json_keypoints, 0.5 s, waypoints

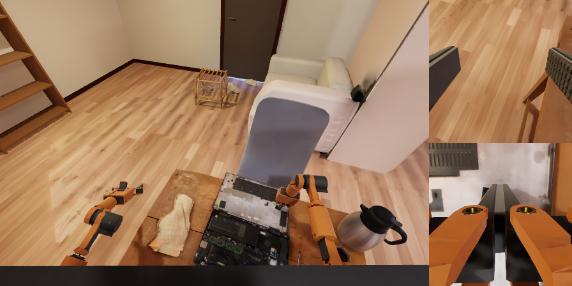R 508 -336 24, 19 -7 -98, -35 -94 0, 0. L 560 401 131, 75 2 -66, 1 -100 -1, 73. Base. Camera 55 1 928, 71 0 -70, 0 -100 0
{"right": {"points": [485.2, -327.3, 141.2, 511.9, -326.2, 23.8, 504.8, -344.9, 23.7]}, "left": {"points": [469.4, 398.8, 209.9, 560.3, 354.5, 130.4, 559.2, 447.1, 131.4]}, "base": [0.0, 0.0, 0.000]}

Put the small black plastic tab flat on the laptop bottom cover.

{"right": {"points": [485.1, -327.2, 141.2, 518.2, -309.4, 23.8, 498.4, -361.8, 23.6]}, "left": {"points": [469.1, 398.4, 209.6, 560.1, 354.2, 130.1, 558.8, 446.8, 131.2]}}
